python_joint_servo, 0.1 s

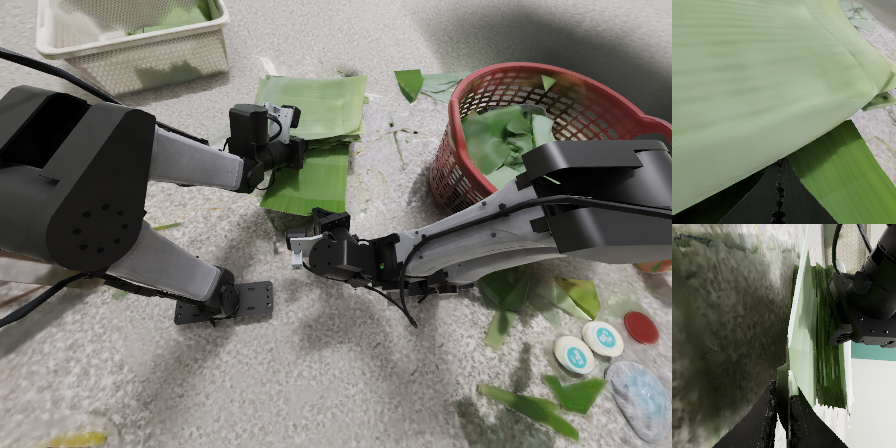R joints 84 80 14 26 54 -45, 165 16 82, 85 36 -37, 41 -3 91, 9. L joints -20 93 32 28 20 -8, 355 30 88, 61 -61 -50, -53 -79 31, 0. Camera -64 24 561, 38 -9 -92, -12 -99 5
right.servo_j([1.470, 1.400, 0.245, 0.460, 0.938, -0.780])
right.gripper.move(0.009)
left.servo_j([-0.357, 1.628, 0.567, 0.496, 0.354, -0.136])
left.gripper.move(0.000)

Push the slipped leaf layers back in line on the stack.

right.servo_j([1.639, 1.324, 0.291, 0.199, 0.867, -0.609])
right.gripper.move(0.000)
left.servo_j([-0.339, 1.687, 0.567, 0.573, 0.246, -0.118])
